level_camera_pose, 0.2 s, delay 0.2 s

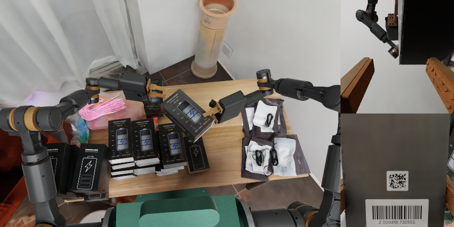R 126 778 358, -91 0 -42, 0 100 -1, 62. L -36 746 454, 98 1 -19, -1 100 0, 42. Camera 1162, -1 90 44, 100 1 0
R531695340409500458500600499062 L491687364598501481499600500042

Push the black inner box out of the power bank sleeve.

R531695340409500458500600499058 L492687361598501480499600499042
